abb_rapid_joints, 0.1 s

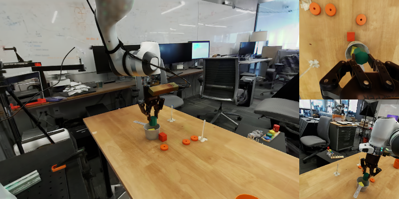R joints 0 35 19 -117 -19 149 -59, 557 211 117, 0 2 -100, -100 -2 0, 40. Camera 207 -354 425, 49 82 -31, 85 -53 -5
MoveAbsJ [0.1,35.1,19.5,-116.6,-19.4,149.0,-58.6], vmax, fine, tool0;
g_MoveTo 39.6;

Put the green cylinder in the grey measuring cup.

MoveAbsJ [1.5,35.4,18.5,-115.4,-20.5,147.7,-57.6], vmax, fine, tool0;
g_MoveTo 0.0;
